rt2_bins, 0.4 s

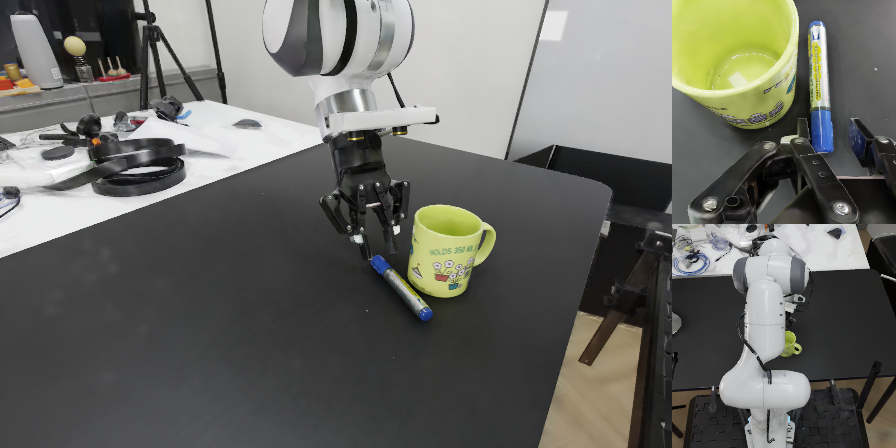R 470 -49 34, -53 25 -81, 45 89 -1, 37. Camera 250 323 323, 54 -67 -50, -77 -64 2

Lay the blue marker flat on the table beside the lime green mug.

0 127 128 124 128 127 128 159
